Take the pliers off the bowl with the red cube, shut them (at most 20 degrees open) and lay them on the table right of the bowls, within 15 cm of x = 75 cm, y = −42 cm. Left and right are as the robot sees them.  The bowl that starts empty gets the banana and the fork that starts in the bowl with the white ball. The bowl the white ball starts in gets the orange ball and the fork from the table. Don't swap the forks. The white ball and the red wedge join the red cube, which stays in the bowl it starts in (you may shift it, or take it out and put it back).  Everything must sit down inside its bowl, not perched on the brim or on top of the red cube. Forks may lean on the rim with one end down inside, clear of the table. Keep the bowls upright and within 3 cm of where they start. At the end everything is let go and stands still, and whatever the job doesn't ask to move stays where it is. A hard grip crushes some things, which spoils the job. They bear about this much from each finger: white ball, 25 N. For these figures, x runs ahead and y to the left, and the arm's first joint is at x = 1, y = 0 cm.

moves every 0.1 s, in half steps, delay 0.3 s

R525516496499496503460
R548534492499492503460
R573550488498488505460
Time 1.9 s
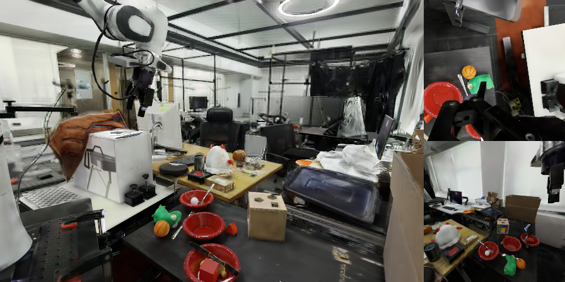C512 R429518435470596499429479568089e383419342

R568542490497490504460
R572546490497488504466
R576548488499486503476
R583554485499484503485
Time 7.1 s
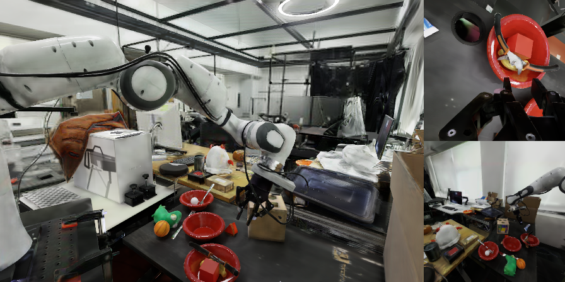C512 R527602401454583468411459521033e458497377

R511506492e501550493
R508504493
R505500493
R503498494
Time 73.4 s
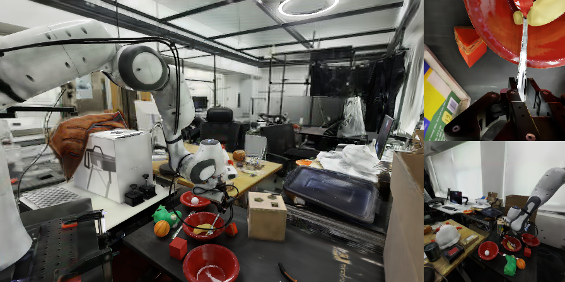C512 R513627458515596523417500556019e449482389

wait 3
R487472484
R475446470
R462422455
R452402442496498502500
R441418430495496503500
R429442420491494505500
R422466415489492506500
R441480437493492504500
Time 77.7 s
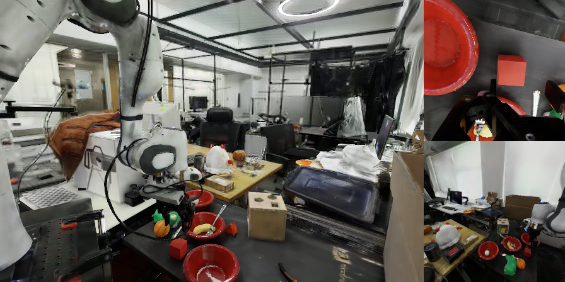C512 R470614409499600500408499540066e436448378

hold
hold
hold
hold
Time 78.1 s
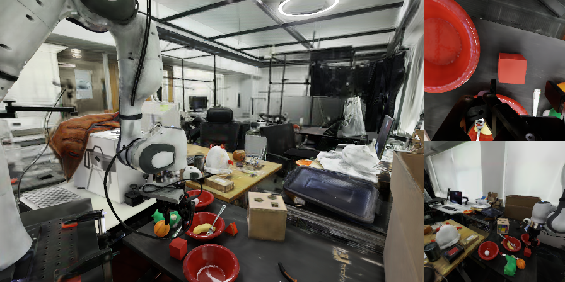C512 R470613409500600500408500539066e436449379

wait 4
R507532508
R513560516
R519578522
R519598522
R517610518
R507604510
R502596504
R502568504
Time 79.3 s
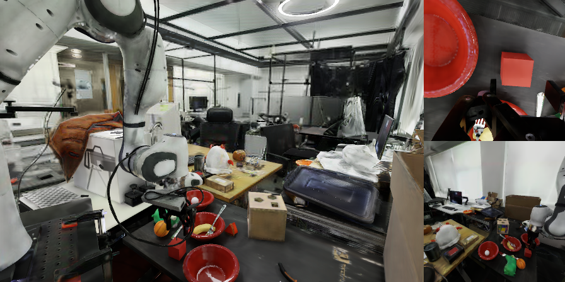C512 R471623411499600500408499539066e440456382

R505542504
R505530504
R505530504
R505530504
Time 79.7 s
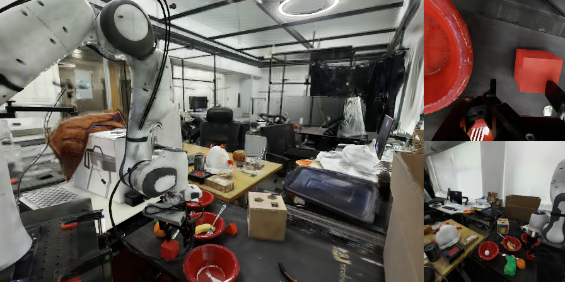C512 R470631411500600501408499539066e443464385

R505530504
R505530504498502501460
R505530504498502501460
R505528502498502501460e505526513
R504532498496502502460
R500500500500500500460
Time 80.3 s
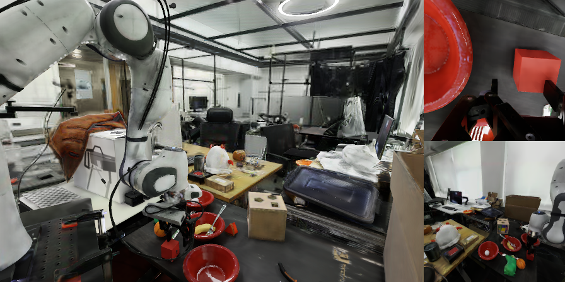C512 R470630411500600501408499538058e443464385

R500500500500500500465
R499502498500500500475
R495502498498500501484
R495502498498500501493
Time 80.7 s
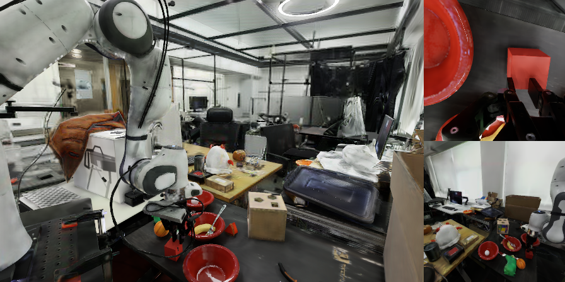C512 R471629412501600502407500538020e443463385

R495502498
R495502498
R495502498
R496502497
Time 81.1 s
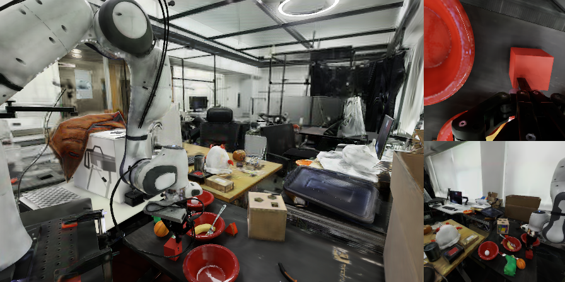C512 R471629412501600502407500538000e443463385

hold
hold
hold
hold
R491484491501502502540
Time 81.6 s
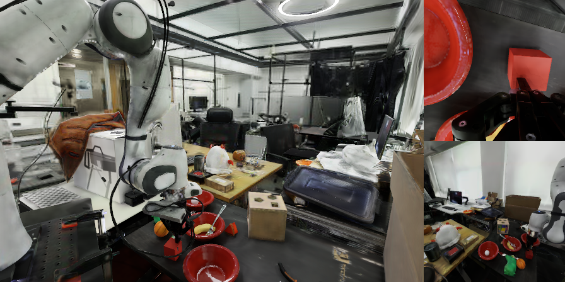C512 R471629412501600502407500537000e442463386

R480466484501502502540
R472436481497502504540
R469408485496502502540
R479414491496502502540
R484430495496502502540
